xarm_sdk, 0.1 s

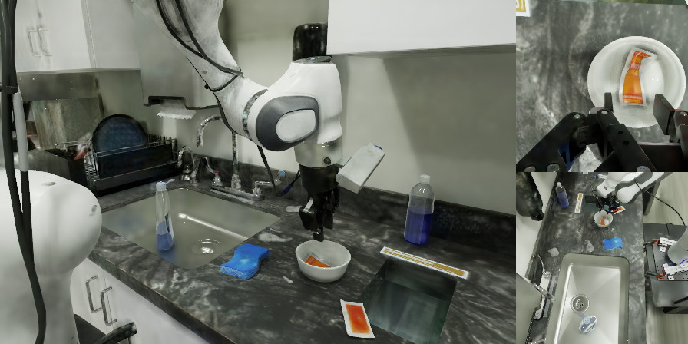R 478 -204 109, 22 -2 -98, -97 6 -22, 44. Camera -113 -431 422, 80 53 -28, 55 -84 -1
arm.set_servo_cartesian([478.1, -204.2, 108.9, -167.3, -0.1, -93.7])
arm.set_gripper_position(430)

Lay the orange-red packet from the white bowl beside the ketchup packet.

arm.set_servo_cartesian([481.7, -205.9, 110.1, -166.9, -0.2, -93.4])
arm.set_gripper_position(428)
